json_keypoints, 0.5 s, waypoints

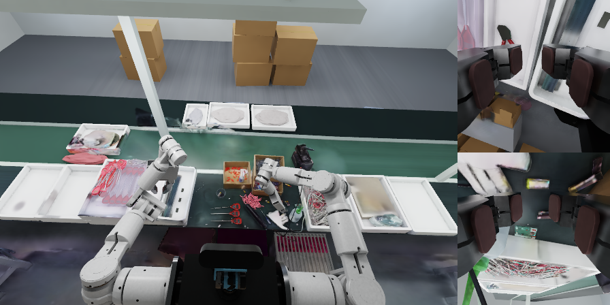R 530 -358 38, 12 -45 -88, 97 25 0, 47. L 511 417 224, -5 28 -96, 18 -94 -29, 36. Camera -80 15 1358, 62 0 -78, 3 -100 2
{"right": {"points": [516.0, -304.0, 143.6, 498.0, -366.7, 37.5, 562.4, -349.9, 37.5]}, "left": {"points": [516.5, 382.5, 339.1, 515.6, 390.3, 216.1, 505.5, 443.2, 232.3]}}

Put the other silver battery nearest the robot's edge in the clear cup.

{"right": {"points": [516.3, -303.7, 142.0, 495.9, -367.0, 35.9, 565.0, -349.0, 35.9]}, "left": {"points": [513.7, 380.6, 344.2, 513.9, 384.0, 221.0, 504.1, 437.5, 235.3]}}
